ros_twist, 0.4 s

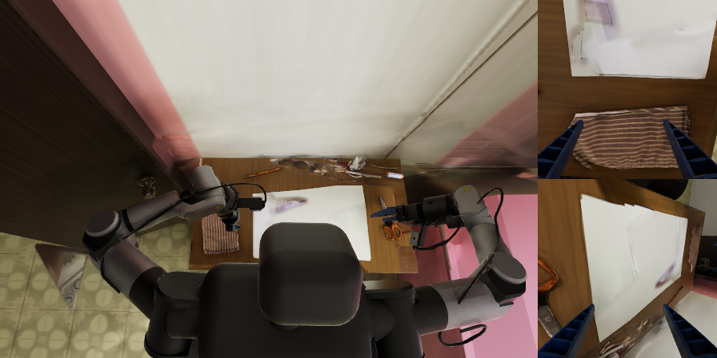R 287 -342 113, -1 71 -70, -1 70 71, 79. L 292 148 105, 2 -22 -98, -100 -8 0, 89. Camera 41 23 1220, 32 2 -95, 2 -100 -1

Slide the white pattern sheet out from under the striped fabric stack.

finished: true
